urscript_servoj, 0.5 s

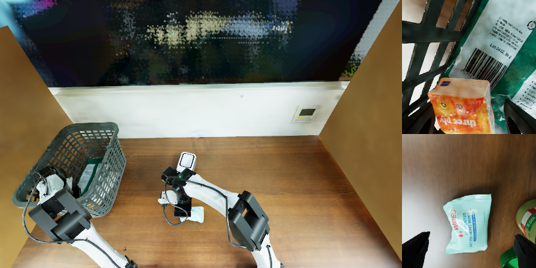R joints 50 118 99 -65 -5 -40, 258 89 100, -1 13 -99, 100 2 0, 77. L joints 49 127 104 -55 -10 20, 288 632 68, 0 26 -97, 50 -84 -22, 68. Camera -48 -7 894, 69 1 -73, 0 -100 -2
servoj([0.8757, 2.0682, 1.7225, -1.1343, -0.0787, -0.6937]) # right
rq_move(59) # right
servoj([0.8477, 2.2198, 1.8167, -0.9626, -0.1757, 0.3547]) # left
rq_move(83) # left

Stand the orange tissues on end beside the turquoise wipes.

servoj([0.8762, 2.0631, 1.7052, -1.1212, -0.0793, -0.6951]) # right
rq_move(56) # right
servoj([0.8511, 2.2132, 1.8047, -0.9524, -0.1802, 0.3564]) # left
rq_move(136) # left
